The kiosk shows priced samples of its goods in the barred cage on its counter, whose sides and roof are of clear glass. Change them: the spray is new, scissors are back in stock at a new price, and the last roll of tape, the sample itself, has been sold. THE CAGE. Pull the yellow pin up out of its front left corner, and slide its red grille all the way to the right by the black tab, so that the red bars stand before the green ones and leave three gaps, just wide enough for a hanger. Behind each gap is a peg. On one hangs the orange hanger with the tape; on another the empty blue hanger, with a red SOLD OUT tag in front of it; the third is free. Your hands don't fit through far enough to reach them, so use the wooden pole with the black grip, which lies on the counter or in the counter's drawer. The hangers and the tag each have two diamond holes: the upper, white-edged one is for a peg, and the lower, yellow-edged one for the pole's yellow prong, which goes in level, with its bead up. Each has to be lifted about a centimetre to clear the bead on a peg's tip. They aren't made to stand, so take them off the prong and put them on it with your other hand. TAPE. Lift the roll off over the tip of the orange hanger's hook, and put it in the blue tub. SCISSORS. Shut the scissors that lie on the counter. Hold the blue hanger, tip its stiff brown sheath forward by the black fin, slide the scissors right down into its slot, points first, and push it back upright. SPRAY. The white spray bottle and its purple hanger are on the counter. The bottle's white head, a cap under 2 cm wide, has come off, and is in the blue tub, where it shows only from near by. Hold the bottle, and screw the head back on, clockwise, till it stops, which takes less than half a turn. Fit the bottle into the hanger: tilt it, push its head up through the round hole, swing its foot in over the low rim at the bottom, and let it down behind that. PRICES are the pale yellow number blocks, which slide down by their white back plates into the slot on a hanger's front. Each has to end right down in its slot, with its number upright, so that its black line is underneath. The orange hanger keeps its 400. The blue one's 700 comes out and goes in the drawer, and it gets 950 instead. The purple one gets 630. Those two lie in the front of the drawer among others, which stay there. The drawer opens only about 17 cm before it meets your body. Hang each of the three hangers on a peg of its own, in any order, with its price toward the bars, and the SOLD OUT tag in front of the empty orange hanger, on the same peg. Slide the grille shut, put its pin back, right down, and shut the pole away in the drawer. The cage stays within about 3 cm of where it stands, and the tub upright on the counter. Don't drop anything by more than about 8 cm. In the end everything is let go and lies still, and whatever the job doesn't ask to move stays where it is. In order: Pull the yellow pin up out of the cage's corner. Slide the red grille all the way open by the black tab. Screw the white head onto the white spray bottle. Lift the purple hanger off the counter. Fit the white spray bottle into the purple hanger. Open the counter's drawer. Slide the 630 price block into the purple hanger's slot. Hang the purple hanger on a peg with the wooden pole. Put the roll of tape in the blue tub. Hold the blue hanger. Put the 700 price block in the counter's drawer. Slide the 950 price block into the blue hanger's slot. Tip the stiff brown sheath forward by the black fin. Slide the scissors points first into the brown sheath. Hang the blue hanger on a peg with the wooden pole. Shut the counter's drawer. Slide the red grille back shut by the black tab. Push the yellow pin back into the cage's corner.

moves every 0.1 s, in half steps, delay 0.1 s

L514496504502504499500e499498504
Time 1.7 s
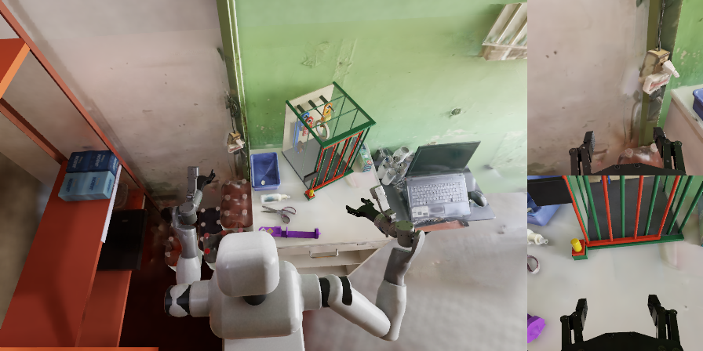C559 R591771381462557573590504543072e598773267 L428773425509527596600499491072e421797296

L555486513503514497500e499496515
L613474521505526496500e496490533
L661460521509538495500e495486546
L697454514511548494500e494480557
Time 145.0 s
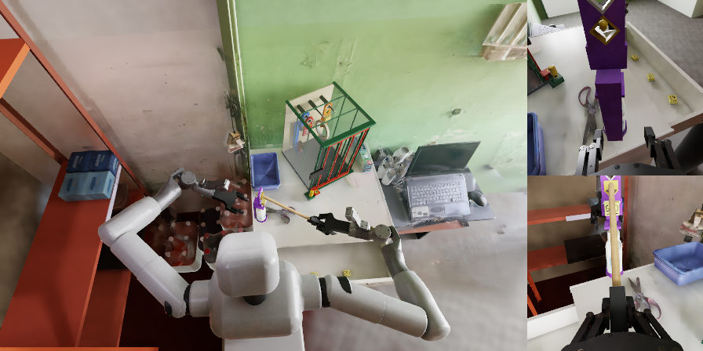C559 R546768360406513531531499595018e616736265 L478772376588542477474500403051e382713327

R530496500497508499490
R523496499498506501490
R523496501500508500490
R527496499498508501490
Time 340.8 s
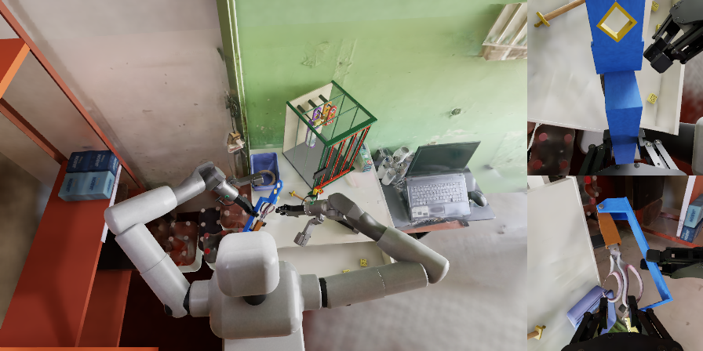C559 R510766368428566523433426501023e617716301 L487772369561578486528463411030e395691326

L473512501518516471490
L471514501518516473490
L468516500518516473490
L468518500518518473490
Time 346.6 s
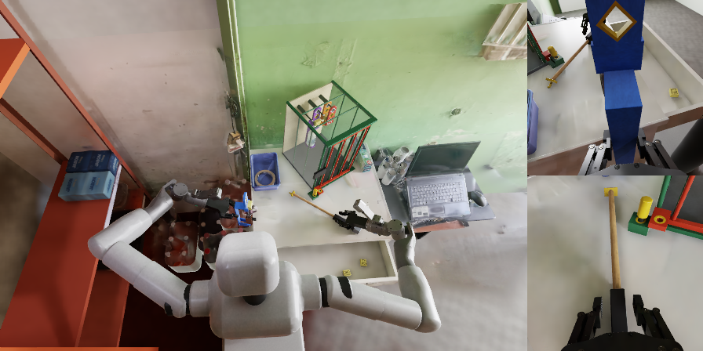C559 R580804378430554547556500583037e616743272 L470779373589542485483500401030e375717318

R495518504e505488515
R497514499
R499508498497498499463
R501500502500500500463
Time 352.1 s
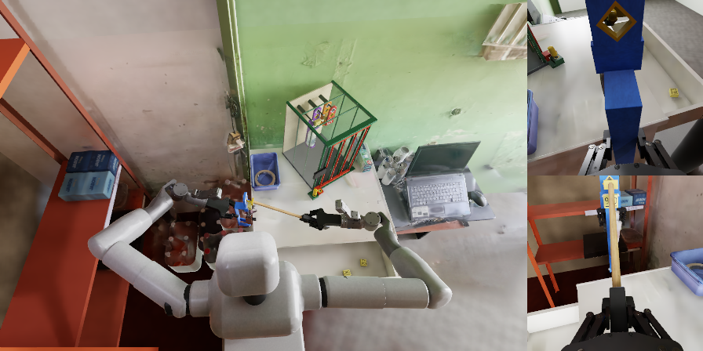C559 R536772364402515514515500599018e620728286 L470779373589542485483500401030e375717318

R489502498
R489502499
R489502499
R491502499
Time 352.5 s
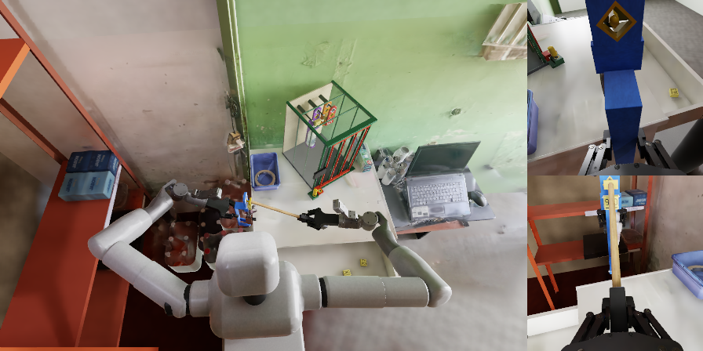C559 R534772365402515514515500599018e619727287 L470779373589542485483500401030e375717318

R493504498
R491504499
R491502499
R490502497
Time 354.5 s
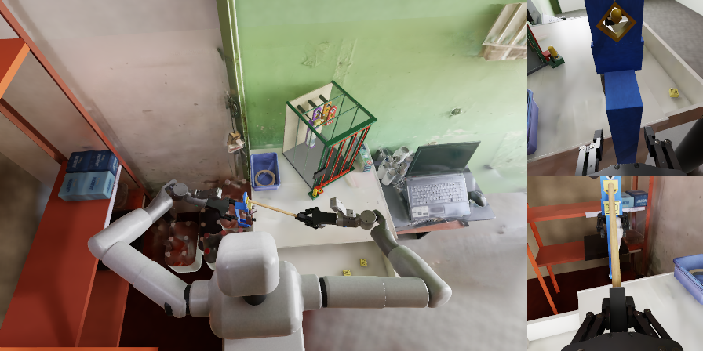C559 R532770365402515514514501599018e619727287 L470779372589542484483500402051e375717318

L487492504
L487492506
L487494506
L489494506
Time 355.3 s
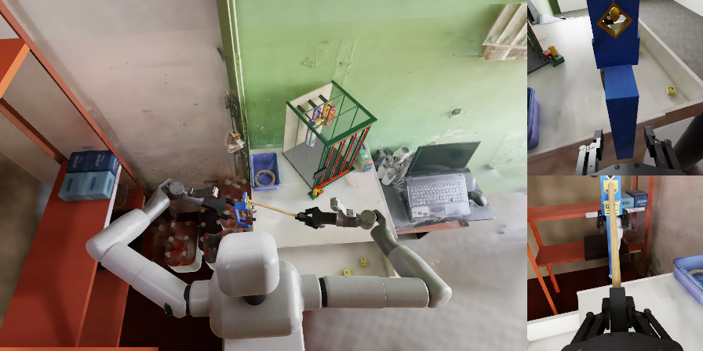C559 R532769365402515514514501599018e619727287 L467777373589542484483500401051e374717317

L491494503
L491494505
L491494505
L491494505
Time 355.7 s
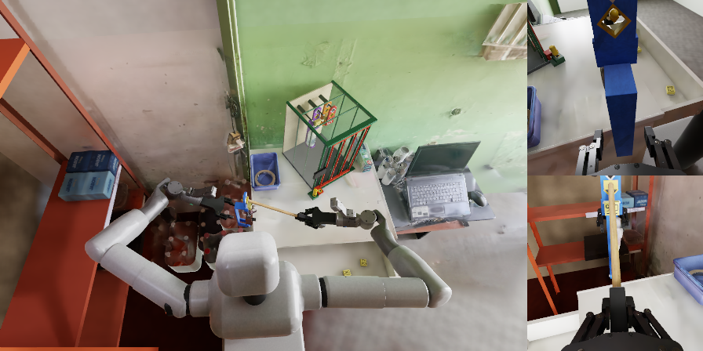C559 R532769365402515514514501599018e619727287 L465776373589542484483500402051e373717316

L491494505
L491494503
L492494503
L495496504
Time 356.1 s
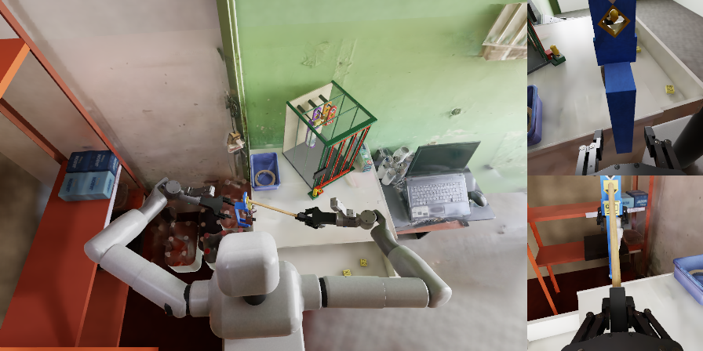C559 R532769365402515514514501599018e619727287 L464776373589542484483500402051e373717316

L497498503
hold
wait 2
R510496499501504502490
R520490497501510502490
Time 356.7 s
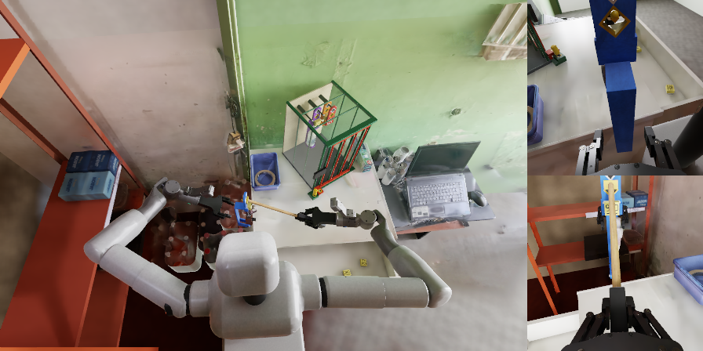C559 R532769364402515515515501599018e619728285 L463775374589542485483500401051e373717316

R518492498500508500490
R518490498500506500490
R522490497500508500490
R526490495502510499490
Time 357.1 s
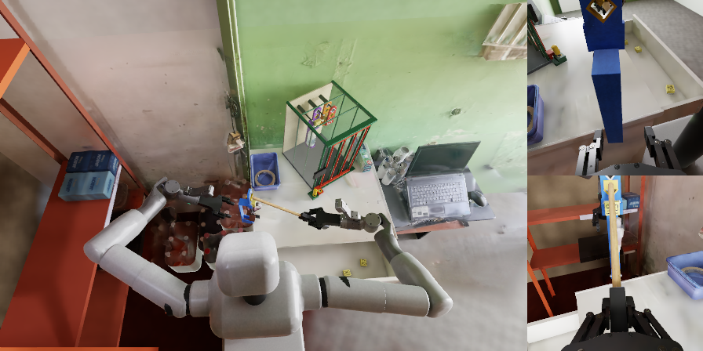C559 R536767364403515520520501598018e619730279 L463775374589542485483500401051e373717315

R526488495502510499490e490526451
R522490497500510500490e490526459
R522488497501510502490
R525490494500508500490
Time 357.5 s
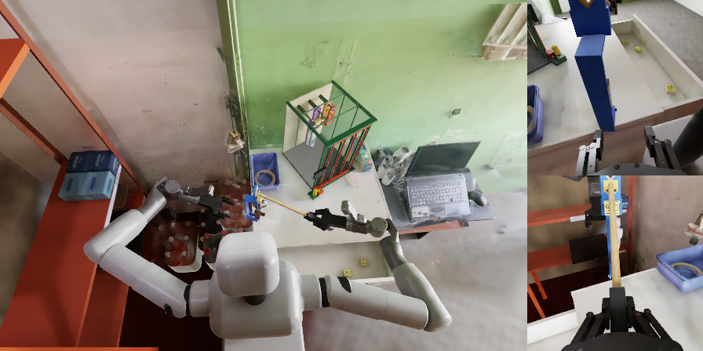C559 R541765363405514527527501596018e617734270 L463775374589542485483500401051e373717315

R528492495500510500490
R527494493500510500490
R527494491500510500490
R527494493499510498490
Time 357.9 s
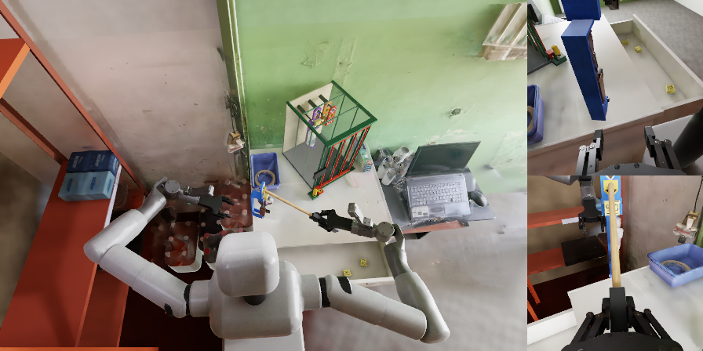C559 R546763362407514533534501594018e615737263 L463775374589542485483500401051e373717315

R529494492499510498490
R519498494
R519500494500506500490
R522500490500506500490
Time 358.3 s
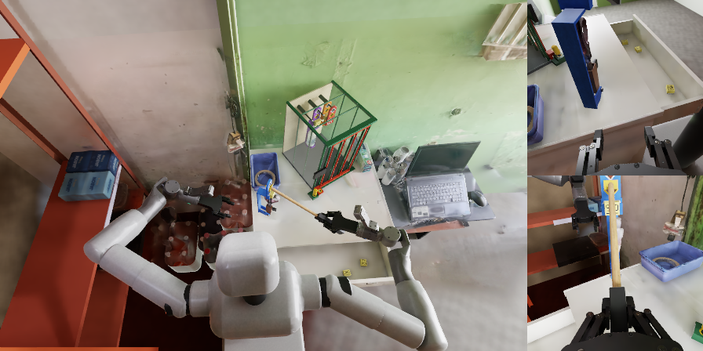C559 R551761361409514538539500592018e613738257 L463775374589542485483500401051e373717315

R528500488500508500490
R528500488497508499490
R528500488497508499490
R526498489500508500490e480516473
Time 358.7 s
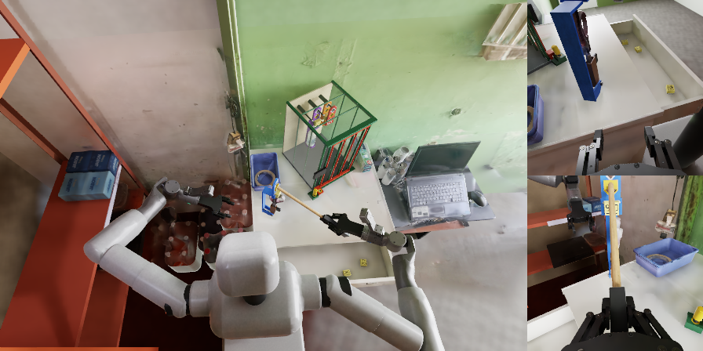C559 R557760358411514544544501590018e609739251 L463775374589542485483500401051e373717315

R528500488500510500490e480516473
R525496492500508500490
R524498490500508500490
R528502488500508500490
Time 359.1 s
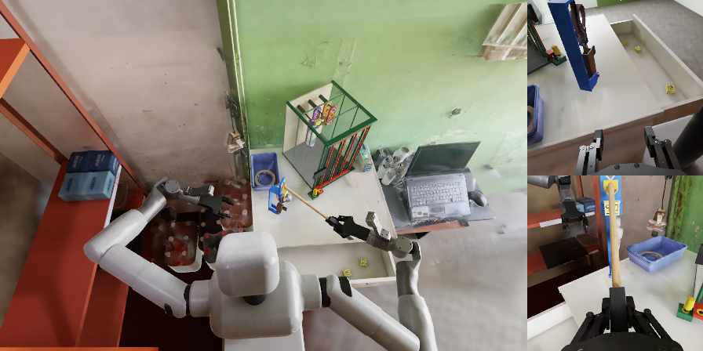C559 R562760356414514549549501587018e606741246 L463775374589542485483500401051e373717315

R529502486500508500490
R530502488499508498490
R530502488497508499490
R528504488498508501490
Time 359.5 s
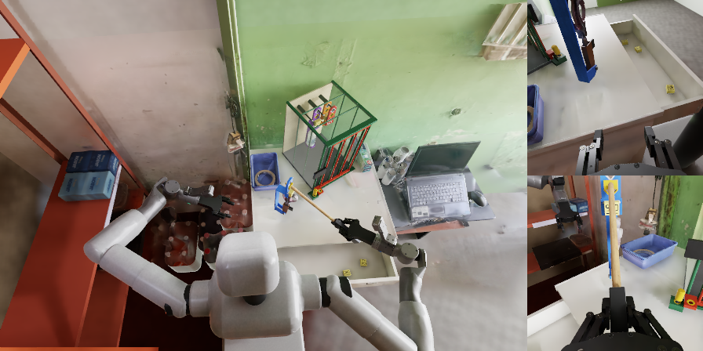C559 R567759354416514553553500585018e603741243 L463775374589542485483500401051e373717315

R528504488500508500490
R528502488500506500490
R528502488500506500490
R528502488500508500490e484508484
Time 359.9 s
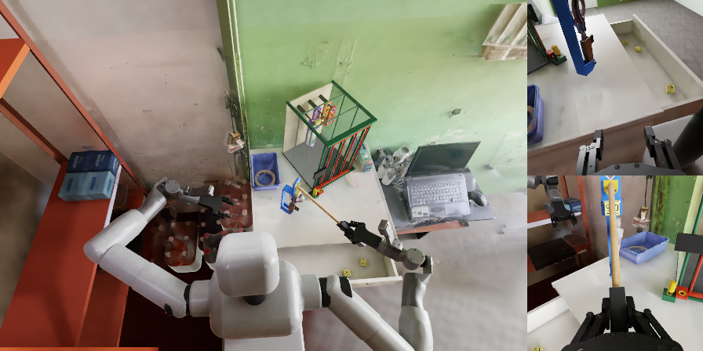C559 R572760351419514556557500582018e601741239 L463775374589542485483500401051e373717315

R529504486498508501490
R530504488498508501490
R528504490499508498490
R528504488499508498490
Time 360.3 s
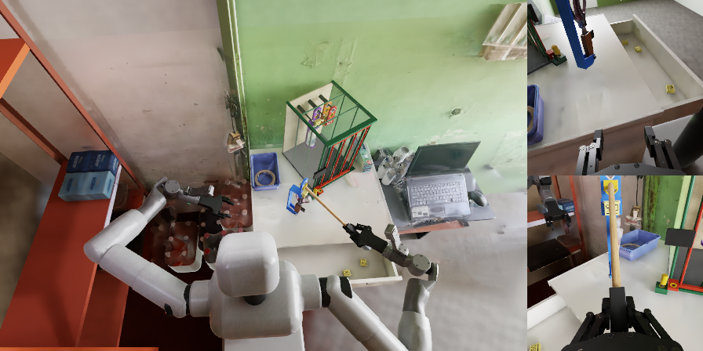C559 R578760349422514561562501579018e598742236 L463775374589542485483500401051e373717315

R529504486500506500490
R528504488498506501490
R528504490498508501490
R528506490500508500490
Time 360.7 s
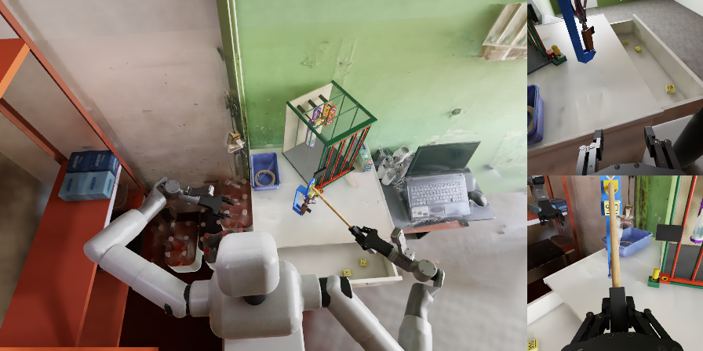C559 R583760347424514564565501576018e596742235 L463775374589542485483500401051e373717315

R530506490500508500490
R530504490498508501490
R530504490500508500490
R530506490500506500490
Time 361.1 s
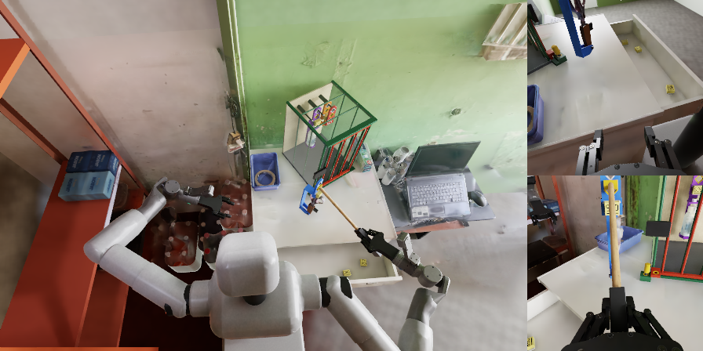C559 R588761345428514568569501573018e595742233 L463775374589542485483500401051e373717315

R530504490498506501490
R529502492498508501490
R528504497500508500490
R530506502500508500490
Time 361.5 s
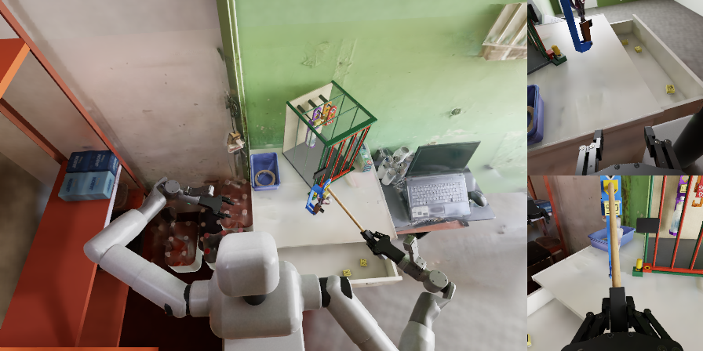C559 R595761343431514571572501569018e594742233 L463775374589542485483500401051e373717315

R531504504500508500490
R530502507500508500490
R530502507500510500490
R532502506500510500490
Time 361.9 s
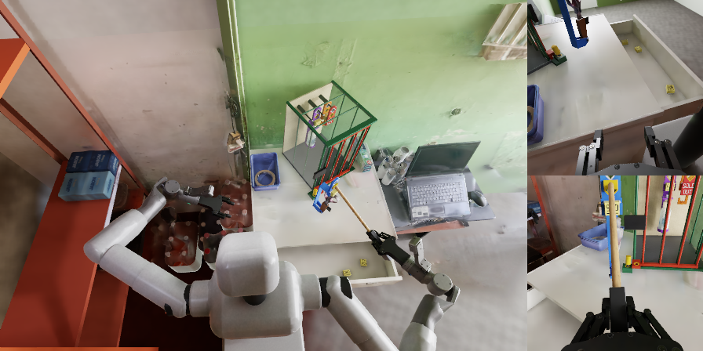C559 R600762344436514575576501565018e594743233 L463775374589542485483500401051e373717315

R532502506500508500490
R527502506498508501490
R522500514498506501490
R517500520500506500490
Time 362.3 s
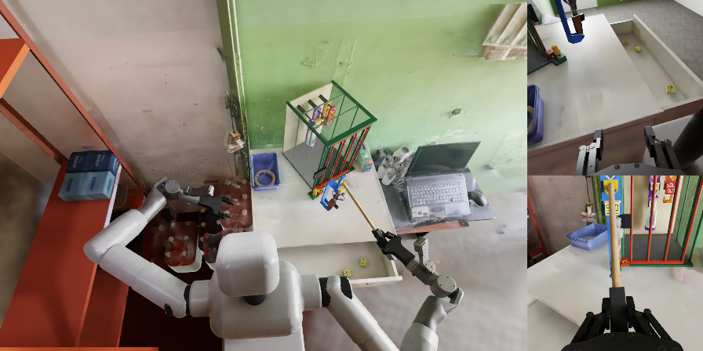C559 R605762345439514578579501561018e594743233 L463775374589542485483500401051e373717315

R516500522500506500490
R513500519
R512500517500504500490
R510500518
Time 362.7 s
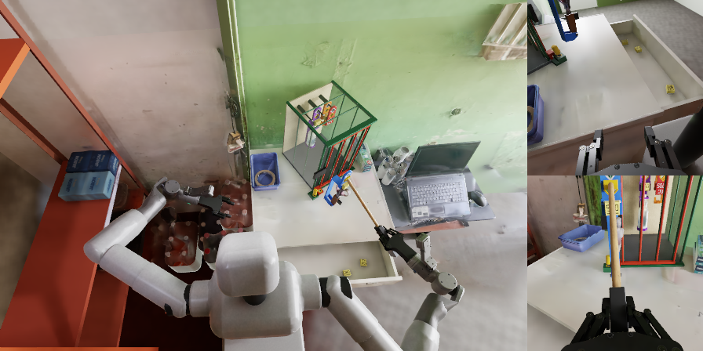C559 R609762349443514581582501558018e596743235 L463775374589542485483500401051e373717315

R510502516500504500490
R509500514
R508502512498504501490
R508502512
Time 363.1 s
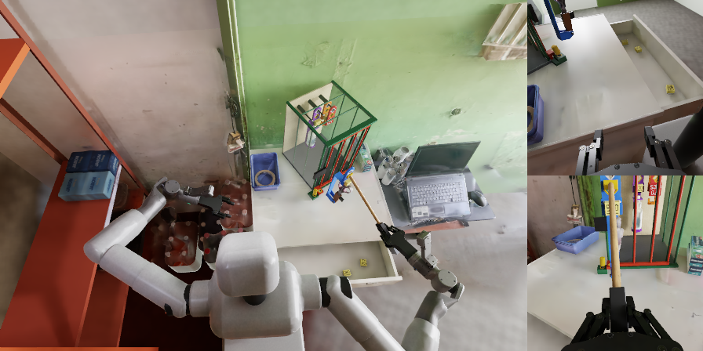C559 R611762352445514582583501555018e597744236 L463775374589542485483500401051e373717315

R505500509
R505500509500502500490
R506500511
R503500509
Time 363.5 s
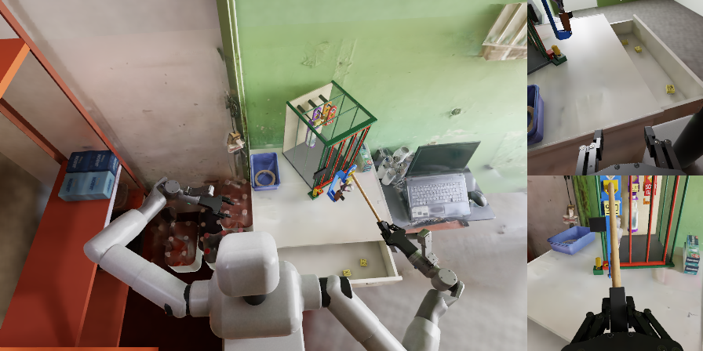C559 R611761353446514583584501555018e598744237 L463775374589542485483500401051e373717315

R503500509500502500490
R503502509
R503502509
R503500509
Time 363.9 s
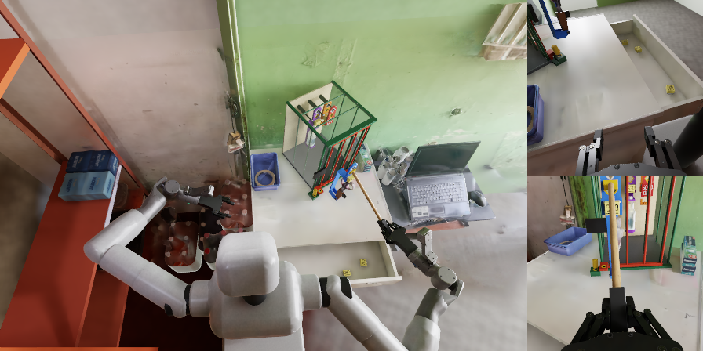C559 R612761355446514583584501554018e598744238 L463775374589542485483500401051e373717315

R503500509500502500490
R503500509
R503500509498502501490
R503500509
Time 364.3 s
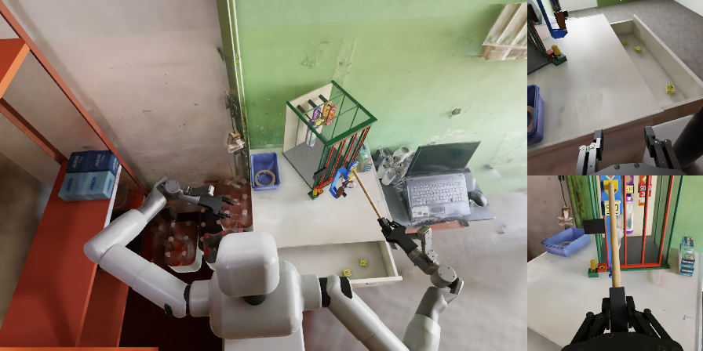C559 R613761356447514584585501553018e599744238 L463775374589542485483500401051e373717315

R502500506
hold
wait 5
Re506472498
Re514442497
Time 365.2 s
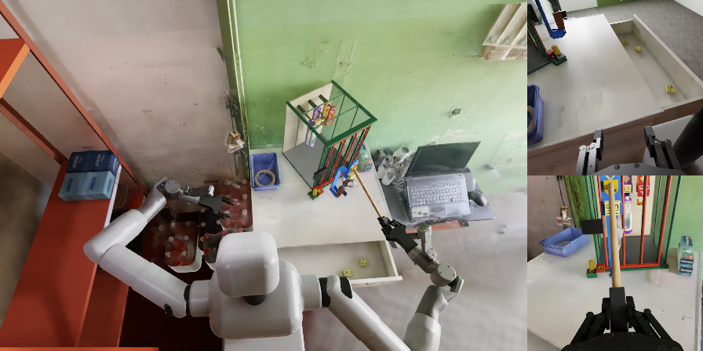C559 R613761357448513584585502552018e600743239 L463775374589542485483500401051e373717315

R499508498e513444500
R499506498
hold
hold
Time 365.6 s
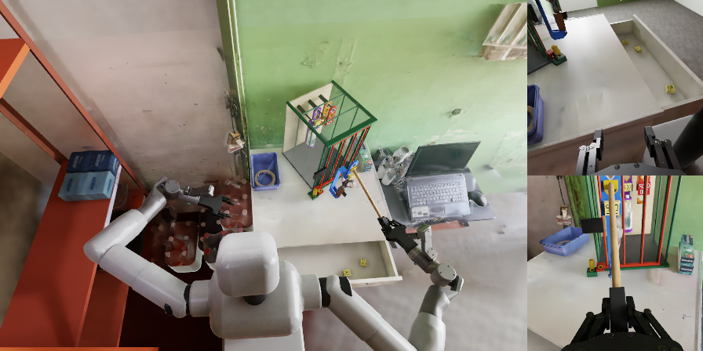C559 R613761357448515584585502553018e602737239 L463775374589542485483500401051e373717315

hold
hold
hold
hold
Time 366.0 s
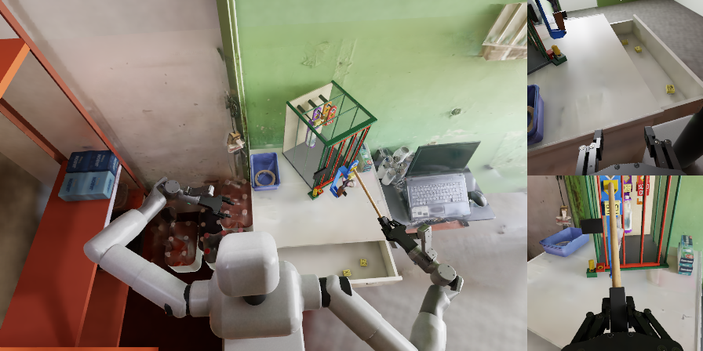C559 R613761357448514584585502553018e602735239 L463775374589542485483500401051e373717315

hold
hold
hold
R493500511
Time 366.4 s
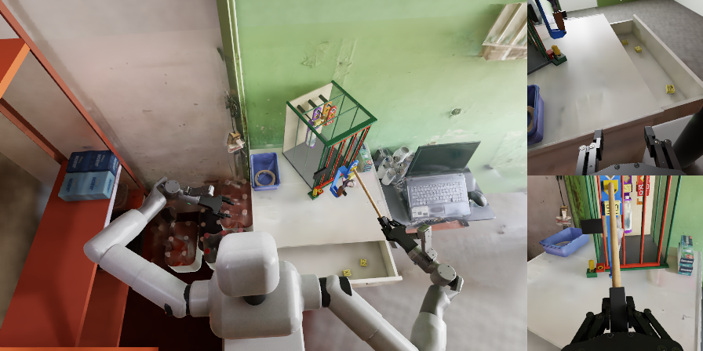C559 R613761357448514584585502553018e602735239 L463775374589542485483500401051e373717315

R488498521
R488500515e494536502
R488500515502500499490e492546501
R489492523
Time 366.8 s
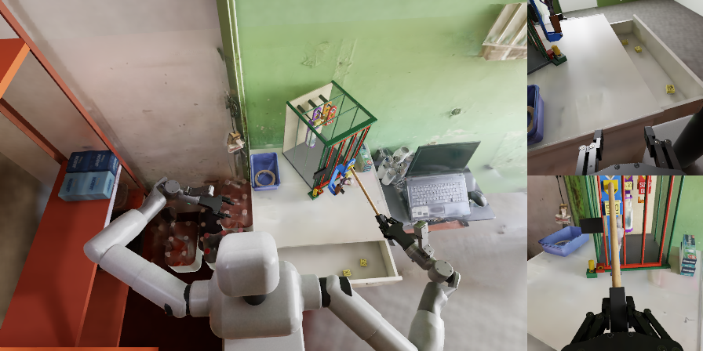C559 R611761361448514584585501552018e602738240 L463775374589542485483500401051e373717315

R486496522
R486500520
R484500522e501524510
R484500522e499526511
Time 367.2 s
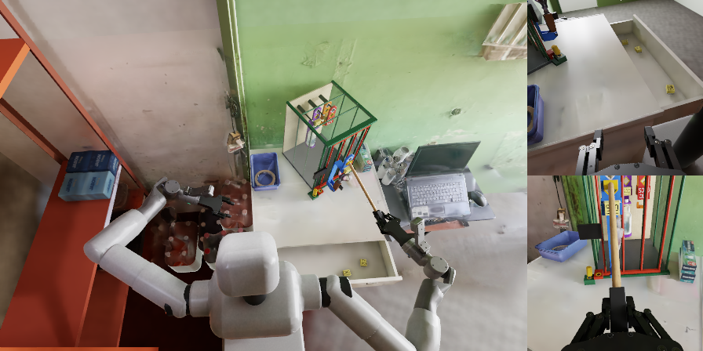C559 R608761365448515584585501552018e602741241 L463775374589542485483500401051e373717315

R485496524
R485500524
R482500523
R484500522
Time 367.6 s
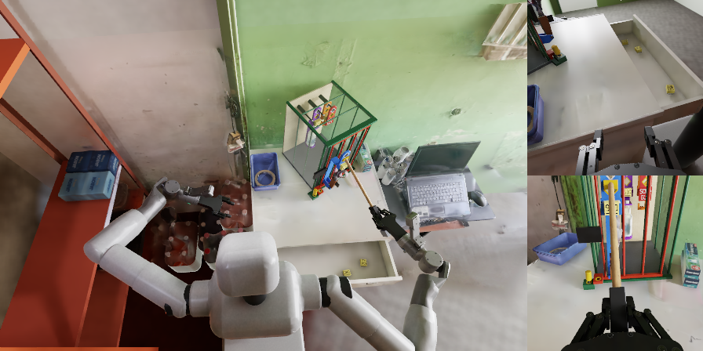C559 R606761369448514585585501552018e603744243 L463775374589542485483500401051e373717315

R483500525
R483500525
R483500525
R483500525
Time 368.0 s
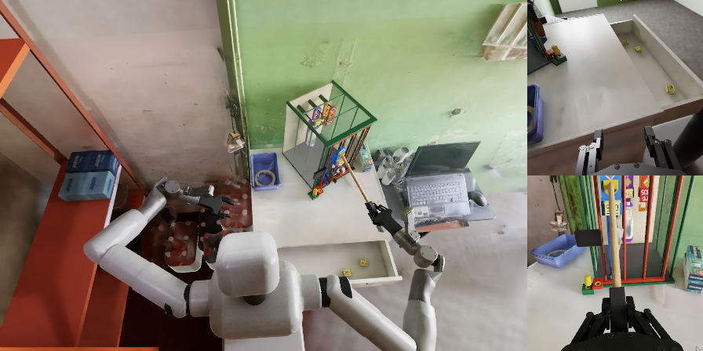C559 R603761375448514585585501552018e605744246 L463775374589542485483500401051e373717315

R482500523
R482500523
R483500525
R483498525
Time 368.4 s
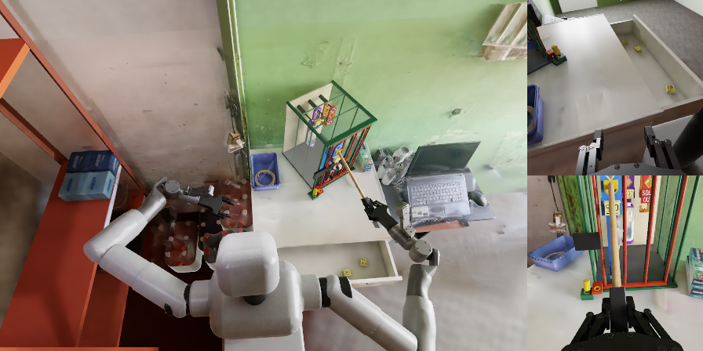C559 R599761380448514585585501552018e607744249 L463775374589542485483500401051e373717315

R483498525
R483498525
R483500525
R483500525
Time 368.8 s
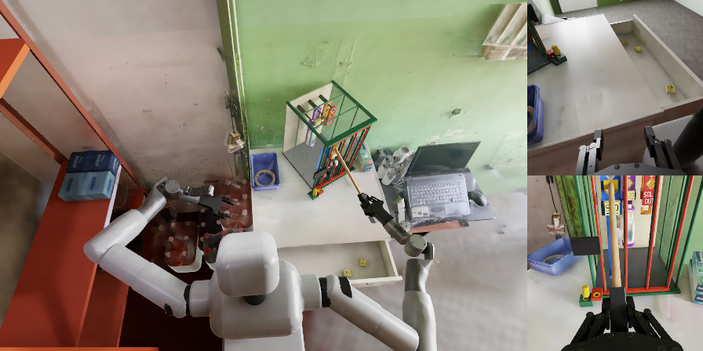C559 R596761385448514585585501552018e609744252 L463775374589542485483500401051e373717315

R483498525
R482498523
R482498523
R483500525
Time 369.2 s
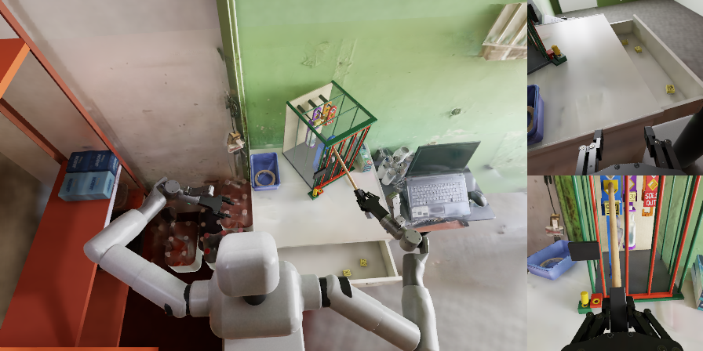C559 R593761389448514585585501552018e611743256 L463775374589542485483500401051e373717315

R481498525
R489498517
R489498517
R488500521
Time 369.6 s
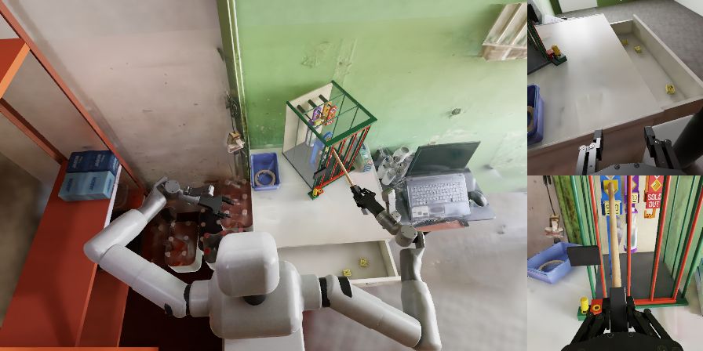C559 R591761393448514584585501552018e612743259 L463775374589542485483500401051e373717315

R483498525
R484498527
R487498523
R488498521
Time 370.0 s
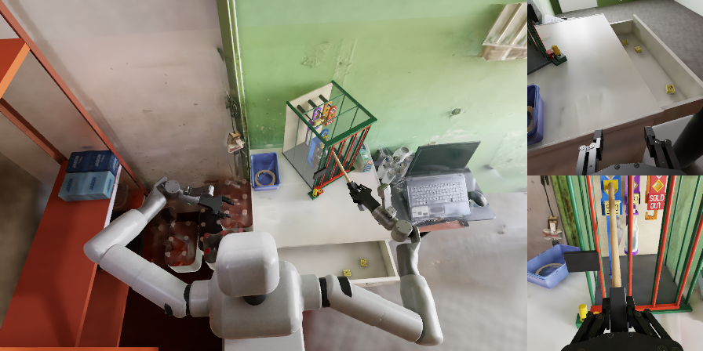C559 R587761398448514584585501552018e614741263 L463775374589542485483500401051e373717315

R490498520
R489496518
R491496516
R491498516
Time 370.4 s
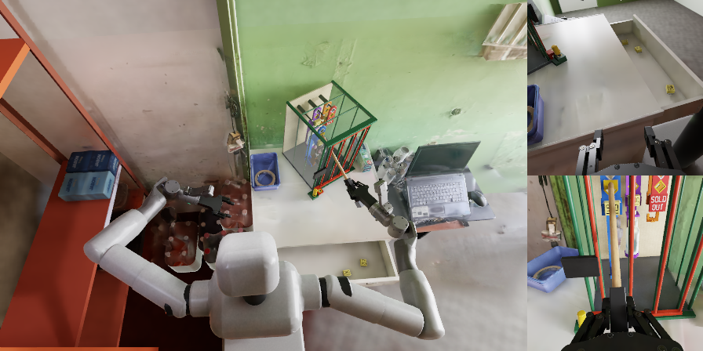C559 R586761402448514584585501552018e615740267 L463775374589542485483500401051e373717315

R492498515
R494498513
R494498513
R496498508
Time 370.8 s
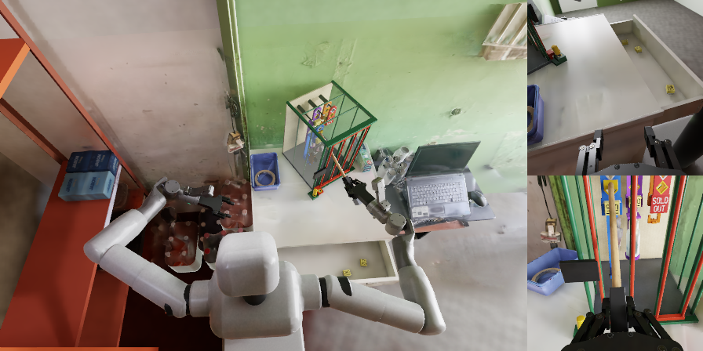C559 R584761405448514584585501552018e616739269 L463775374589542485483500401051e373717315

R496496508
R497496510
R497498510
R496498508
